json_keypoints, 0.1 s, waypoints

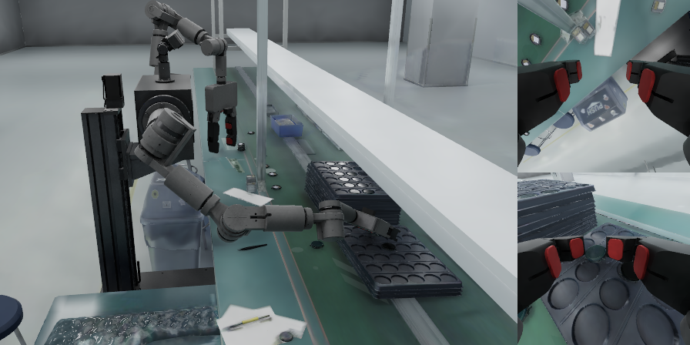R 744 -253 80, 62 59 -51, 66 -75 -6, 11. L 223 402 216, -1 0 -100, -70 -71 1, 106. Camera 94 -1768 879, 13 93 -34, 99 -13 0
{"right": {"points": [669.2, -324.6, 141.3, 733.3, -241.7, 80.9, 754.2, -265.1, 79.0]}, "left": {"points": [223.8, 402.7, 336.0, 178.9, 357.2, 216.5, 267.0, 447.2, 215.5]}}

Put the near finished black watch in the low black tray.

{"right": {"points": [669.1, -322.2, 139.3, 736.8, -243.2, 78.6, 751.3, -259.6, 77.3]}, "left": {"points": [224.0, 403.1, 336.7, 178.9, 357.8, 217.3, 266.7, 447.8, 216.2]}}
